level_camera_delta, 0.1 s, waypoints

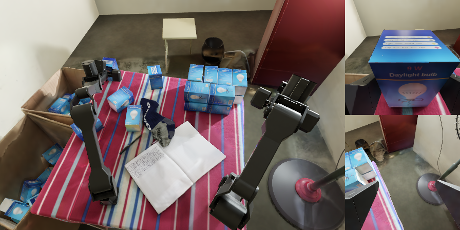R 357 564 415, 46 64 62, 80 1 -60, 86. L -371 789 855, 15 37 92, 99 2 -16, 65. Camera 857, -2 82 57, 100 3 0

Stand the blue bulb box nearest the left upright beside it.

R500500500500500500500 L501500500500500501517
